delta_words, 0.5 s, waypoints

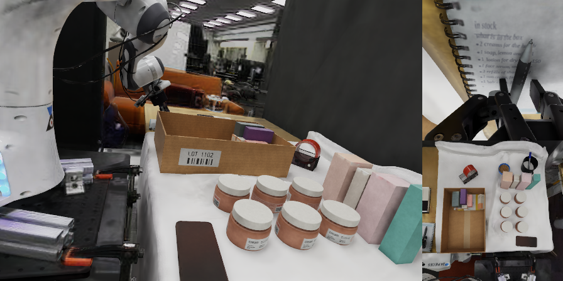R -135 324 1150, 54 84 8, -15 1 99, 33. Camera 347, 6 31 95, 98 -19 0

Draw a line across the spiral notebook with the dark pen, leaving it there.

R up 13 near 3 tipaway 0 close 1
